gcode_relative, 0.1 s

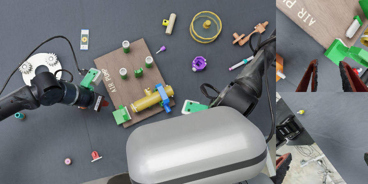R 170 -134 173, -11 9 -99, 80 -58 -14, 91. L 324 150 93, -14 -47 -87, -58 -68 46, 26. Camera 166 75 1037, 17 -5 -98, -26 -96 0

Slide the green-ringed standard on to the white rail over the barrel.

T2 G91 G1 X-4.0 Y0.2 Z-7.5 A-2.1 B-4.5 C-3.6 S26.9
